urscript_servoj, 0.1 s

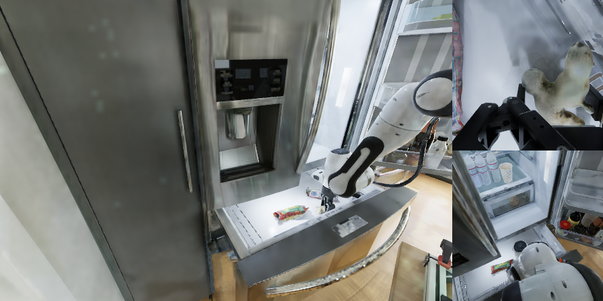R joints -36 33 3 -131 -17 166 -51, 439 -284 82, 0 -7 -100, -54 84 -6, 65. Camera 278 554 768, 65 -62 -43, -70 -72 -2
servoj([-0.6318, 0.5828, 0.0473, -2.2861, -0.2991, 2.9004, -0.8854])
rq_move(69)

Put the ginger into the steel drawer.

servoj([-0.6564, 0.6393, 0.0671, -2.2014, -0.2859, 2.9055, -0.9083])
rq_move(183)
